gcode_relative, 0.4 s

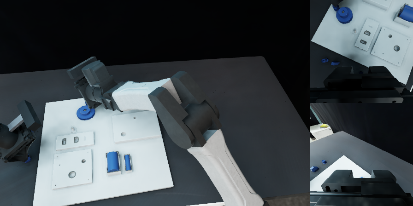R 496 139 39, 67 53 -52, 62 -79 0, 12. L 308 330 27, 19 -35 -92, -89 -45 -1, 9. Camera -115 0 707, 64 -10 -76, -15 -99 0

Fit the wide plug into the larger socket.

T1 G91 G1 X-0.7 Y-1.6 Z-5.3 A-1.8 B2.3 C0.0 S0.0
T2 G91 G1 X-0.5 Y-0.7 Z1.0 A-0.4 B0.2 C0.0 S0.0
